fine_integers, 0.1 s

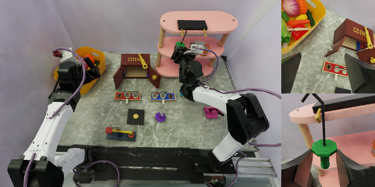R 486 -144 312, 96 -1 27, 4 -99 -17, 45. L 356 299 264, 94 5 -33, 18 -91 37, 85. Camera -144 44 846, 55 1 -83, 2 -100 1
48600,-14382,31192,-18114,1689,-23996,4525,35575,29902,26385,23519,5409,16849,8520

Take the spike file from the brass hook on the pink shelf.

49283,-14217,29506,-18565,1438,-23744,3406,35575,29901,26387,23511,5402,16861,8520
